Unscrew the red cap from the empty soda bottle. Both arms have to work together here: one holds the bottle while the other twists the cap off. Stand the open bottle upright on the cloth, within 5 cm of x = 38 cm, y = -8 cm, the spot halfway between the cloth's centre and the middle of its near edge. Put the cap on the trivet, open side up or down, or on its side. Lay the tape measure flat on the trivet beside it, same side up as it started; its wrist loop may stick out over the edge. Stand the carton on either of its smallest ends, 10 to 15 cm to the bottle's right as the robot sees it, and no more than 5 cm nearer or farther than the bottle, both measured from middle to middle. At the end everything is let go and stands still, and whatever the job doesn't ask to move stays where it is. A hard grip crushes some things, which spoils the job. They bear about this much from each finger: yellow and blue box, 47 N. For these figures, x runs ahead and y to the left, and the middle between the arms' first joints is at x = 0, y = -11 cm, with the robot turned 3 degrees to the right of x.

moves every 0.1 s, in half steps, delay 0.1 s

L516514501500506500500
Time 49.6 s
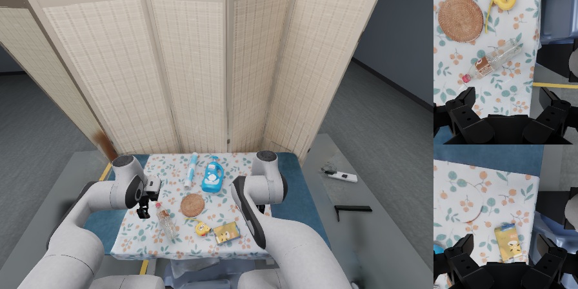C545 R541705354501600497506497400085e546618238 L418704351501600498502498400085e421618234

L531530501500512500500
L564562501500522500500
L584582503503528499500
L598592504503530499500
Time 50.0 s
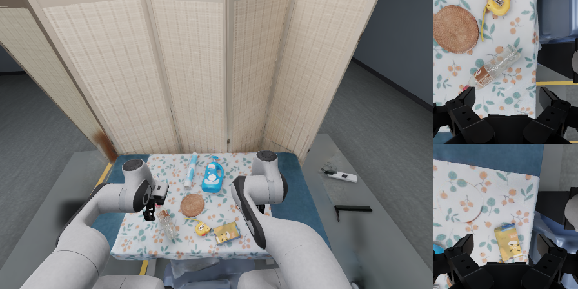C545 R541705354501600497506497400085e546618238 L429714350500600498487498401085e420617238

L595590505503532499500
L592588505501532498500
L595590505501532498500
L596592503501532498500
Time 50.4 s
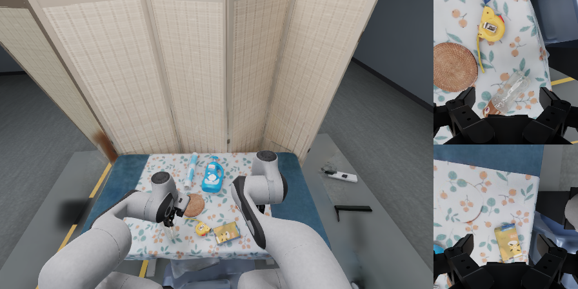C545 R541705354501600497506497400085e546618238 L446730351500600499466499406085e419613250

L595588505501532498500
L588582505501530498500
L582576506500526500500
L556554506502518501500
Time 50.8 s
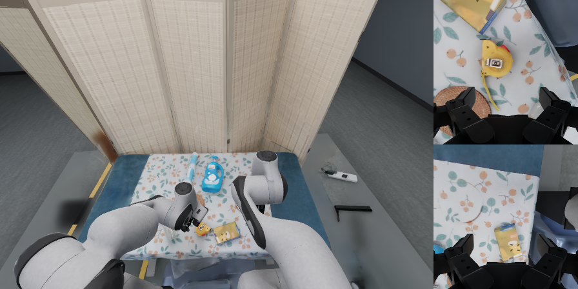C545 R541705354501600497506497400085e546618238 L465748351500600499445500416085e425610270

L534534506502512501500
L509510504
L504502501
hold
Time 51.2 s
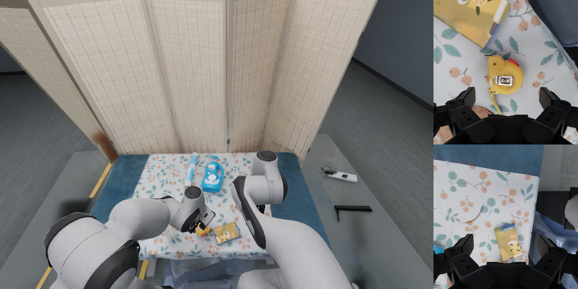C545 R541705354501600497506497400085e546618238 L471754351500600500439500421085e429611280

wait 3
L502518501500496500500
L503534499
L504562501500496500500
L503574502500494500500
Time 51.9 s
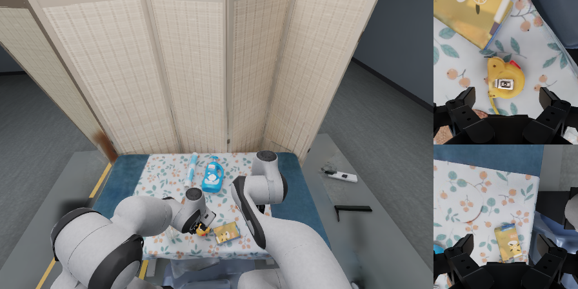C545 R541705354501600497506497400085e546618238 L472759351500600500440500420085e431612285

L501570503
L499558504
L498534506
L501522503
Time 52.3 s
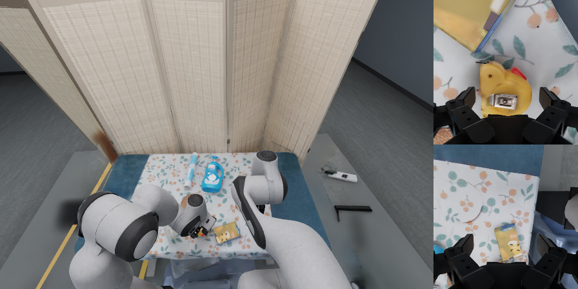C545 R541705354501600497506497400085e546618238 L472772351500600500442499418085e434616299

L501506503501500498460
L499498502501500498460
L497498501500500500460
L498498499500500500460
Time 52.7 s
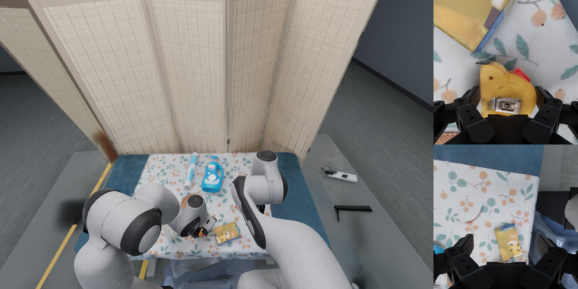C545 R541705354501600497506497400085e546618238 L472774351500600500442500418068e435618302

L498498499500500500460
L498498499500500500460
L498498499500500500460
L500480500500500500460
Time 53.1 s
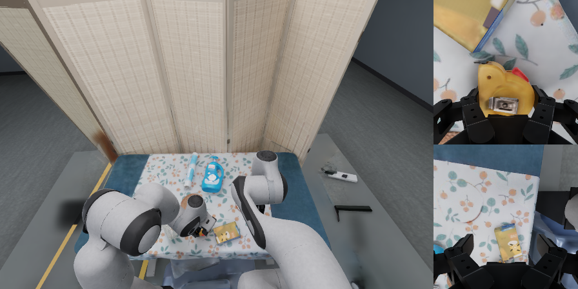C545 R541705354501600497506497400085e546618238 L472774351500600500442500418062e435617301

L500464500
L493436510500498500490
L486424517500496500490
L473434545499490502490
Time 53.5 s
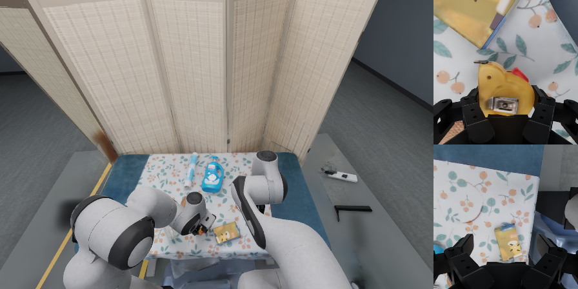C545 R541705354501600497506497400085e546618238 L471765353500600500443501418062e433614294

L464454562499484502490
L450484594497478501490
L439498608500474500490
L439510611499474502490
